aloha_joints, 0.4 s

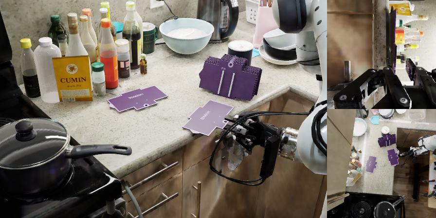R joints -32 51 -15 -129 118 77 -83, 506 -207 10, 93 36 3, -2 -1 100, 30. Camera -243 638 764, 66 -52 -54, -62 -78 0
[-0.565, 0.898, -0.259, -2.246, 2.064, 1.352, -1.440, 0.34]

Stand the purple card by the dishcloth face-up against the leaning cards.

[-0.551, 0.888, -0.243, -2.236, 2.094, 1.402, -1.425, 0.34]
